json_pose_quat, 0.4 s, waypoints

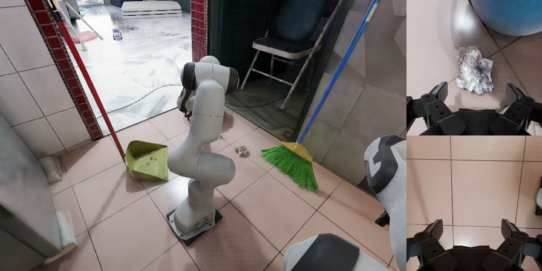R 337 -251 322, 3 -1 -100, -100 -2 -3, 85. L 366 775 86, 11 17 -98, 83 -56 0, 84. Camera -304 -142 917, 48 59 -65, 78 -63 0
{"right": {"position": [0.337, -0.251, 0.322], "rotation": [0.007, -0.715, 0.699, -0.016], "gripper": 0.085}, "left": {"position": [0.366, 0.775, 0.086], "rotation": [0.048, -0.879, -0.467, -0.090], "gripper": 0.084}}

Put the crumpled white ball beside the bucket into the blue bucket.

{"left": {"position": [0.379, 0.797, 0.026], "rotation": [0.046, -0.882, -0.460, -0.094], "gripper": 0.081}}
